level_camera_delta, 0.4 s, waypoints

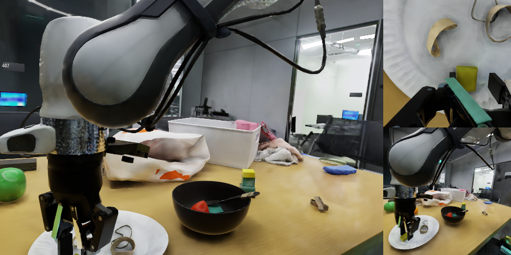R -160 256 343, 1 100 -1, 90 -1 -43, 43. Camera 279, 1 13 99, 100 -6 0

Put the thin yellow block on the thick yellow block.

R494506502502501501501
